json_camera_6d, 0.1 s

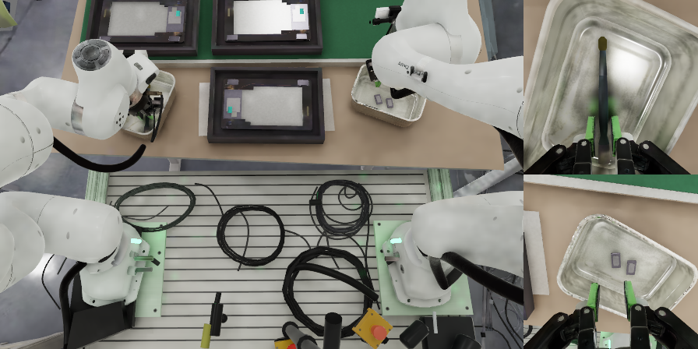R 308 -235 989, 0 27 96, 99 -15 4, 26. L -308 -158 1051, -1 17 98, 100 -4 1, 16. Camera 973, 0 -31 -95
{"right": {"position": [0.308, -0.235, 0.989], "rotation": [-0.155, -0.951, 0.268, 0.988, -0.149, 0.041], "gripper": 0.026}, "left": {"position": [-0.308, -0.158, 1.051], "rotation": [-0.041, -0.984, 0.174, 0.999, -0.039, 0.013], "gripper": 0.016}}

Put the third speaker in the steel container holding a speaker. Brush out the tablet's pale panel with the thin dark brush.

{"right": {"position": [0.253, -0.223, 0.990], "rotation": [-0.077, -0.988, 0.135, 0.997, -0.076, 0.007], "gripper": 0.026}, "left": {"position": [-0.306, -0.173, 1.009], "rotation": [-0.041, -0.985, 0.170, 0.999, -0.039, 0.014], "gripper": 0.024}}
